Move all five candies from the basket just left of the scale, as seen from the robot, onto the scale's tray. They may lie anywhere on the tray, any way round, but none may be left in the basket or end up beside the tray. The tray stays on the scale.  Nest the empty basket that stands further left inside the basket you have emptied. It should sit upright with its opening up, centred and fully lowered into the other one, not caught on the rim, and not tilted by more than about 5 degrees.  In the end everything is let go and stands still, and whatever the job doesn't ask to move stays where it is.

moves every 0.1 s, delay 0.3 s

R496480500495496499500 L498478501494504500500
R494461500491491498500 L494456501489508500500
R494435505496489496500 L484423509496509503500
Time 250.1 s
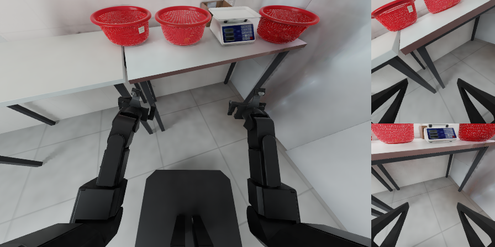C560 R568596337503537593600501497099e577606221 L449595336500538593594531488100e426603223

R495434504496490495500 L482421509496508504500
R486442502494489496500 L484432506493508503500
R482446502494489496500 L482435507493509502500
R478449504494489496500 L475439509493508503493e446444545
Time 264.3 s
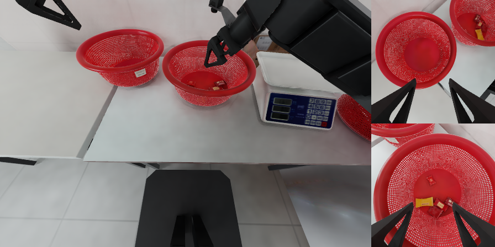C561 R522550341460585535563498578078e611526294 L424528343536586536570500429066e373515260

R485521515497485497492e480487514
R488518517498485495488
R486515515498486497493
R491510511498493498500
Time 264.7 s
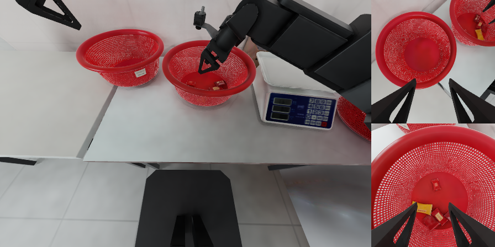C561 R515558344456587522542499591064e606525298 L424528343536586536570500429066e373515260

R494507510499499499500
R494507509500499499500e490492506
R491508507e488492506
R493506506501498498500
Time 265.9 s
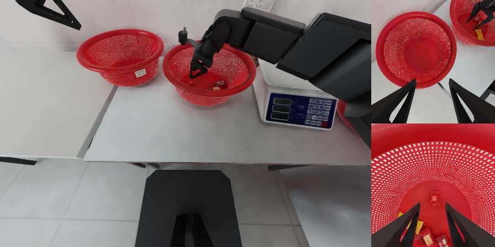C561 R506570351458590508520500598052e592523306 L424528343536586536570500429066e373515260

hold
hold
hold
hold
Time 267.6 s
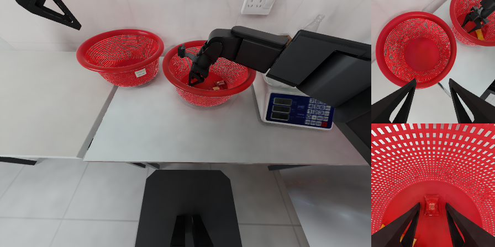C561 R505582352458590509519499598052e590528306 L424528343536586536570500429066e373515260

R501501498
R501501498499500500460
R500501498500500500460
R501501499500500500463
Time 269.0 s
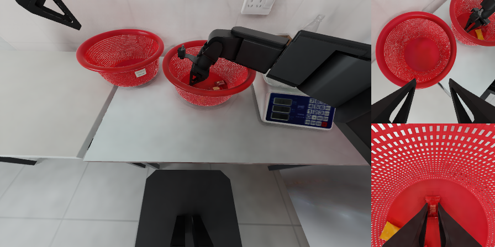C561 R507580350460592506517501598019e592527305 L424528342536586536570500429066e373515260

R547454492503500501490
R546453491503500502490
R544458493503501501490e532468473
R540462494503501501490e527467475
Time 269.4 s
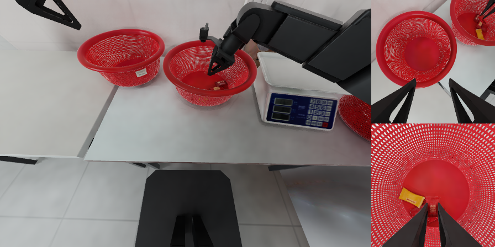C561 R526565347460591506519502598019e607520298 L424528343536586536570500429066e373515260

R529473495503500499490
R519485496
R508494496
R504495498e503490495
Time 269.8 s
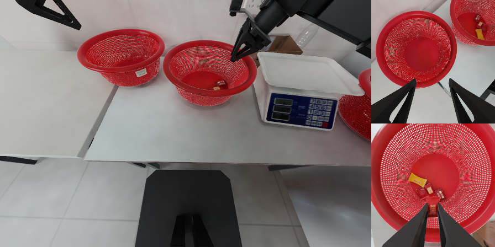C561 R541549344458590508519500598019e617510289 L424528343536586536570500429066e373515260

R503495499e502490496
R504493499
R504494499
R504495499
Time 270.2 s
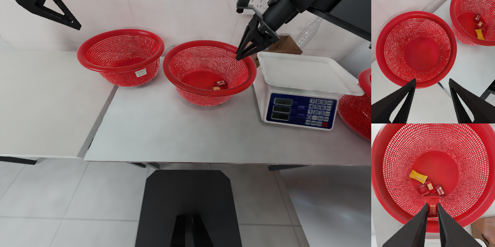C561 R543549343458590507519501598019e619509287 L424528343536586536570500429066e373515260

R503495500
R500496500
R500498499
hold
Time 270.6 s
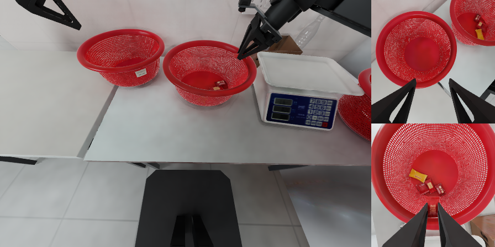C561 R545548343459591508519500598019e620507287 L424528343536586536570500429066e373515260

hold
hold
hold
hold
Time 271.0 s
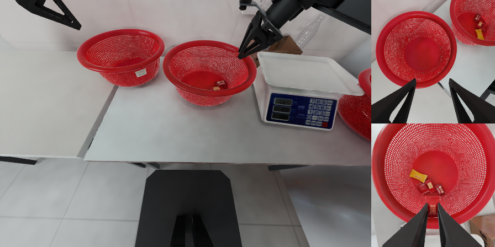C561 R544547343458591508519500598019e620507287 L424528343536586536570500429066e373515260

R514501497
R529502493
R532502495
R532504494e515493481
R531505493e513492482
R534503495
R533503496
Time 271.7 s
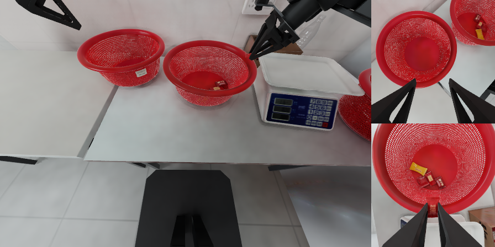C561 R554547340458590508518499598019e625507280 L424528343536586536570500429066e373515260

R534506496
R533507497499503500490
R535510496499503500490
R535513495e509498485
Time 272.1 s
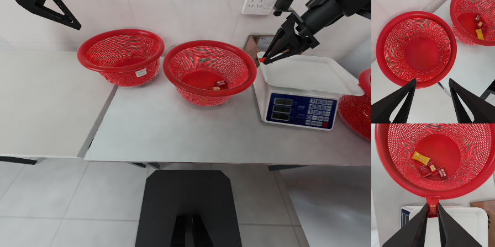C561 R564548337458590508516499599019e630505274 L424528343536586536570500429066e373515260

R534514496498503499490e507498486
R527516500499504498490
R515518502
R508519501
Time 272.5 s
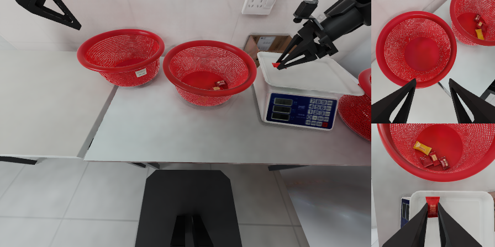C561 R578551334457590507516500599019e634506267 L424528343536586536570500429066e373515260

R505515501
R503504503501501499520
R503502503500501499520
R503501502500501500517
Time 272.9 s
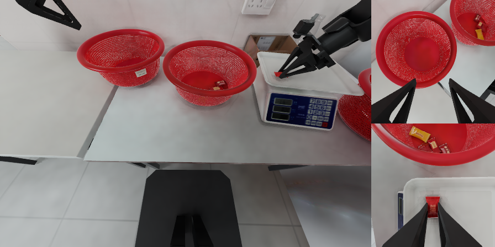C561 R583558333458590507517501598019e636507265 L424528343536586536570500429066e373515260

R502501503
R503501503
R503501502
R502501502
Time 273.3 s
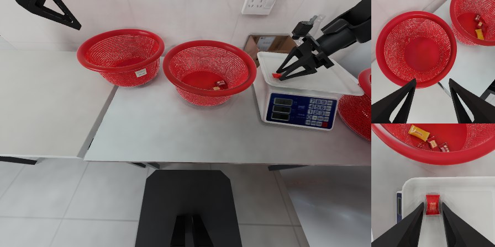C561 R583559333458591507517500598037e636507265 L424528343536586536570500429066e373515260

R496488501500499500500
R491475500500497500500
R476475501502492500500
R463486500501487499500
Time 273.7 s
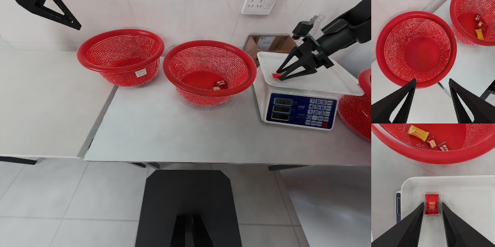C561 R583559333458591507518501598037e636507266 L424528343536586536570500429066e373515260

R457497497499485499500
R456498496500485499500
R458495496500486499500
R459495496500486499500e480487524
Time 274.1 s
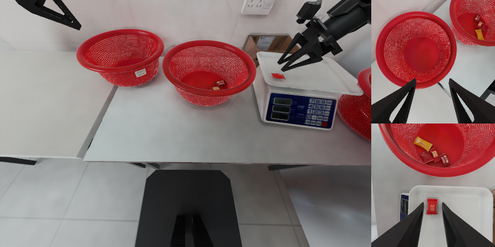C561 R576551334457590505510500599037e633504269 L424528343536586536570500429066e373515260

R458497496500485500513e478487525
R460499496500485498513
R463501497500487498507
R462503497500487499510
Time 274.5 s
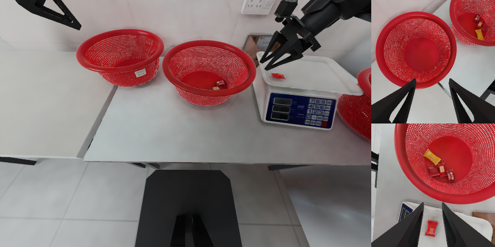C561 R561549333456590497493500600039e627502278 L424528343536586536570500429066e373515260

R462505497500486499510
R463506498500487499506
R464514498500487499500
R466518498500486500500
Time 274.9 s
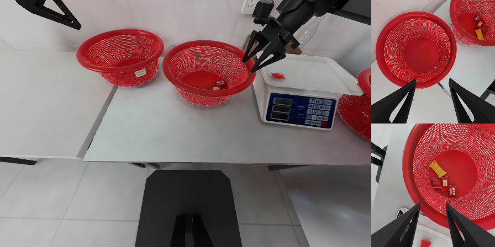C561 R548550331459590489475500597055e618501287 L424528343536586536570500429066e373515260

R469516499499488501500
R470518499499489500500
R472520500500489500500
R472521499500489501500
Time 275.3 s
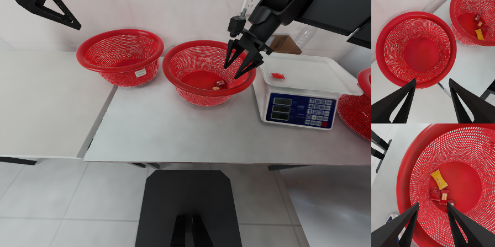C561 R535555330462591482457500590057e609505296 L424528343536586536570500429066e373515260

R479514499499493501500
R484511500499495501500
R487510500500495500500
R485512499500496500500
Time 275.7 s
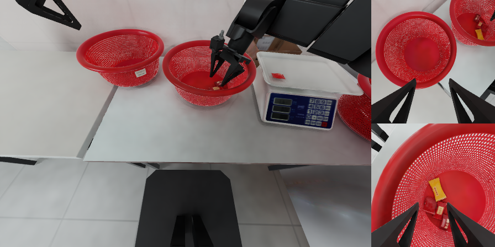C561 R526563330466591476445501583057e600511302 L424528343536586536570500429066e373515260

R487511498500496500500
R490507499500496501500
R491506499500497500500
R490505499500497500500
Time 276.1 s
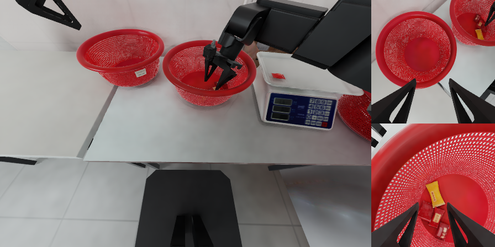C561 R523568330467591475440501580057e596516304 L424528343536586536570500429066e373515260

R490506499500497500500
R490506499500497501500
R492504499
R493501499
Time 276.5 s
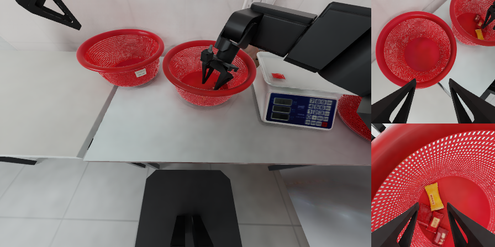C561 R521570330467591473438501578057e594518305 L424528343536586536570500429066e373515260

R494500499
R494500499
R495500499e495496502
R496500499e496495502
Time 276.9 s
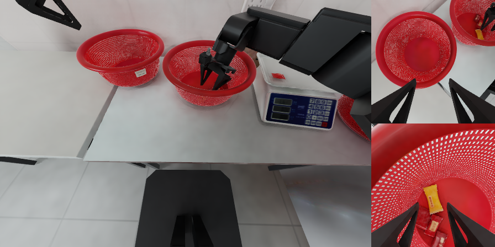C561 R520572330467590473437500578057e593520306 L424528343536586536570500429066e373515260

hold
R499497501
R499498500
hold
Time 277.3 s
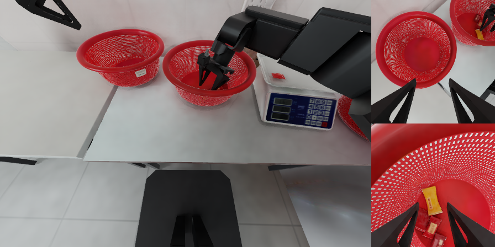C561 R519572330467590473436500577057e592520306 L424528343536586536570500429066e373515260

hold
hold
hold
hold
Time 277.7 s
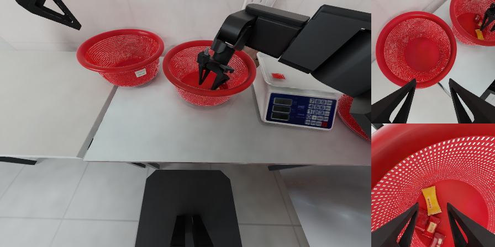C561 R519571330467590473436499577057e592520306 L424528343536586536570500429066e373515260

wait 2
R501514500
R502527501
R499529497497501502500
R497522498
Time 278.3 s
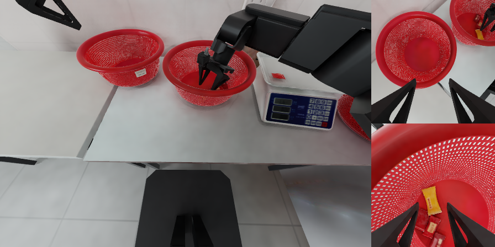C561 R519572330468591474436499577057e592521306 L424528343536586536570500429066e373515260

R498512500
R497508501
R498509499
R498510499
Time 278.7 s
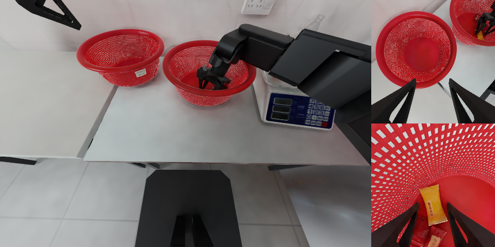C561 R520582330469591473436501577057e591529305 L424528343536586536570500429066e373515260

R498505499
R499502499e500496501
R499502499499500500460e500495501
R502502499500500498460
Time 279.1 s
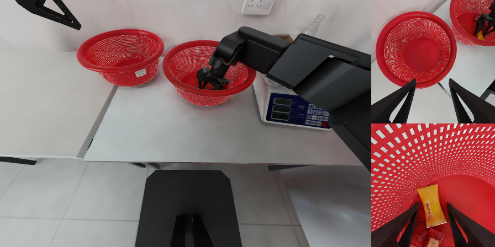C561 R520584330468591473435500576058e591532305 L424528343536586536570500429066e373515260

R501502499500500500460
R501501498500500500474
R501501499500500500474
R501501499500500500474
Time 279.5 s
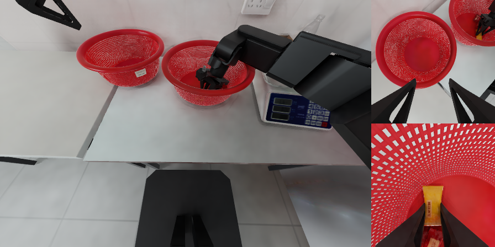C561 R519584330467590473436500577027e591531305 L424528343536586536570500429066e373515260

R503484501
R506467501500501500490
R520452507501507499490
R534449511502514499490
R543454511502516498490
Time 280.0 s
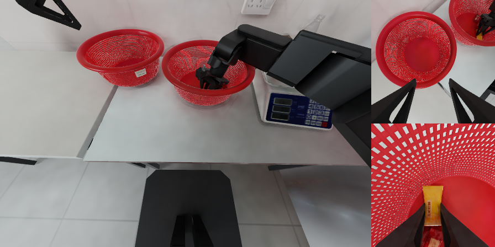C561 R519583330467590472436500577027e591530306 L424528343536586536570500429066e373515260

R541456508500515499490
R534459507500513499490
R531464507501512499490
R522476504500508499490
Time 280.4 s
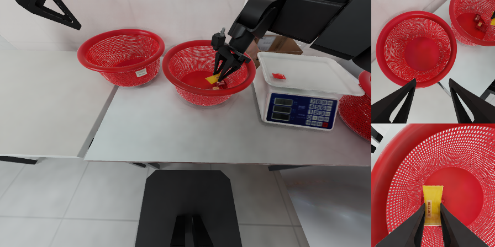C561 R528563334462590479450500586027e600509302 L424528343536586536570500429066e373515260

R515486502500505499490
R507495500
R505497500
R504498499
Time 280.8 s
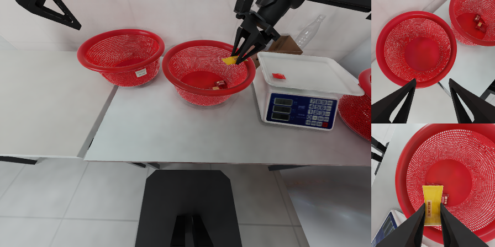C561 R540548337460591486464499593027e607494294 L424528343536586536570500429066e373515260

R503498499
R503498499
R503498499
R502498499
hold
